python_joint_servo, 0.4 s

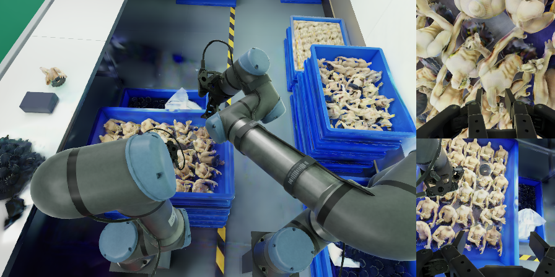R joints -52 -86 -115 -43 107 -58, 460 34 870, 15 49 -86, 97 9 23, 87. L joints -74 -94 -155 -11 97 82, 328 242 592, 13 16 -98, -90 -39 -19, 34. Camera -92 -14 1600, 50 2 -87, 5 -100 0
right.servo_j([-0.913, -1.501, -2.013, -0.742, 1.873, -1.006])
right.gripper.move(0.087)
left.servo_j([-1.292, -1.636, -2.706, -0.194, 1.689, 1.434])
left.gripper.move(0.034)

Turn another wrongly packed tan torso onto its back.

left.servo_j([-1.300, -1.497, -2.686, -0.352, 1.690, 1.426])
left.gripper.move(0.037)
